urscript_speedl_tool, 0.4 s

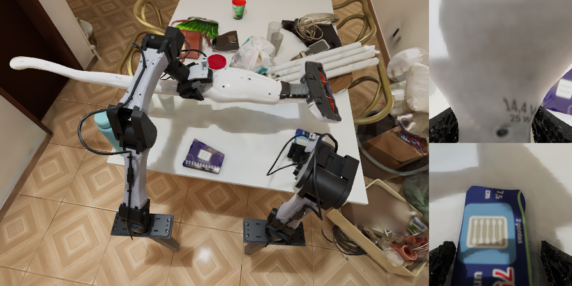R 369 819 449, 24 58 78, 95 1 -31, 93. L -51 614 580, 59 81 7, -11 16 -98, 68. Camera 838, -1 86 50, 100 1 0

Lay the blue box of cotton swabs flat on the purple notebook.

speedl(in_tool([0.000, 0.000, 0.001, 0.00, -0.01, 0.00]), a=5) # right
rq_move(0) # right
speedl(in_tool([-0.003, 0.000, 0.001, 0.00, 0.00, 0.00]), a=5) # left
rq_move(181) # left
